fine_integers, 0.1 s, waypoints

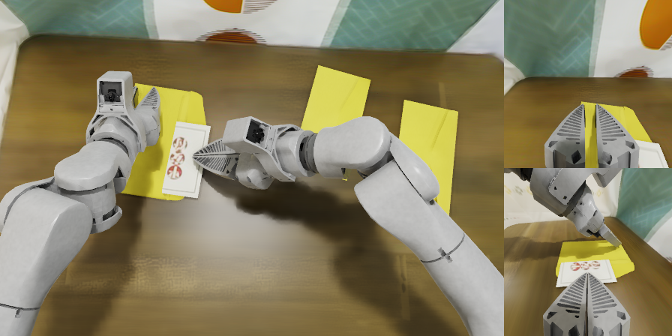R 463 91 23, 28 69 -67, 93 -38 0, 0. L 605 183 22, 72 -12 -69, -16 -99 0, 25. Base. Camera 222 64 762, 27 -8 -96, -15 -99 4
46347,9066,2259,-20911,-14114,-9285,0,60542,18306,2232,28180,-2315,12144,2507,0,0,0

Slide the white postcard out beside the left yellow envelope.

46347,9066,2659,-20911,-14114,-9285,0,60334,18371,1663,28316,-2426,12018,2620,-98,28,-3
